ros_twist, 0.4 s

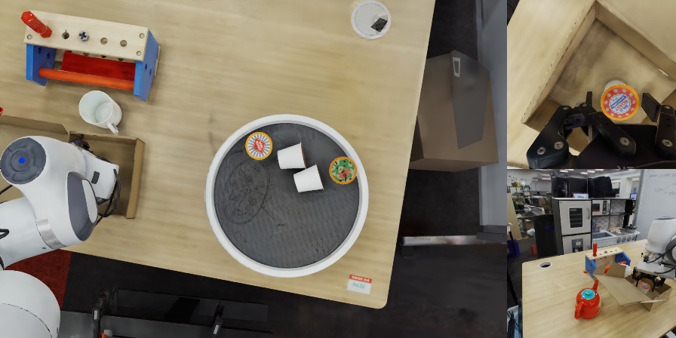R 508 141 36, 0 0 -100, 83 56 0, 71. Camera 485 -200 1039, 7 1 -100, 11 -99 -1

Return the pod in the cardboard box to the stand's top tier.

twist: {linear: {x: 0.000, y: 0.000, z: 0.001}, angular: {x: 0.00, y: -0.01, z: 0.00}}
gripper: {position: 0.068}
